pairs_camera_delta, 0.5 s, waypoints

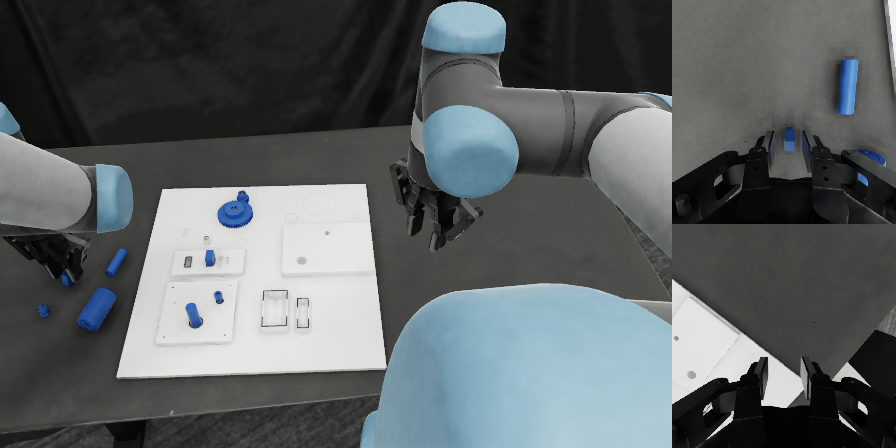R 121 9 738, -1 68 74, 67 55 -50, 30. L -430 71 872, 0 67 74, 98 16 -14, 26. Camera 726, 0 -68 -74

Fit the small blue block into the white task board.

R: position x=+1 y=+0 z=+0 rotation rx=-0.4 ry=-0.1 rz=-0.1 grip=-1 | L: position x=+0 y=+4 z=+0 rotation rx=+0.0 ry=+0.2 rz=+0.3 grip=+1
